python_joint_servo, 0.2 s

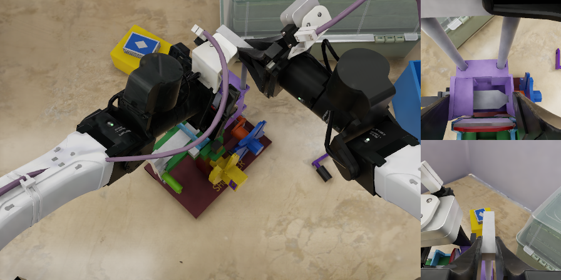R joints 27 80 51 31 -17 -1, 378 -43 285, 69 72 0, 72 -69 1, 16. L joints -39 93 60 7 5 3, 362 1 172, 65 -62 -45, -69 -72 0, 78. Camera 1 1 849, 38 1 -93, 0 -100 -1
right.servo_j([0.468, 1.402, 0.887, 0.540, -0.302, -0.024])
right.gripper.move(0.016)
left.servo_j([-0.673, 1.619, 1.050, 0.124, 0.079, 0.050])
left.gripper.move(0.078)

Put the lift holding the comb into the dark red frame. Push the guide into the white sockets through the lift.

right.servo_j([0.472, 1.424, 0.823, 0.583, -0.274, -0.024])
right.gripper.move(0.013)
left.servo_j([-0.670, 1.620, 1.051, 0.122, 0.095, 0.048])
left.gripper.move(0.037)
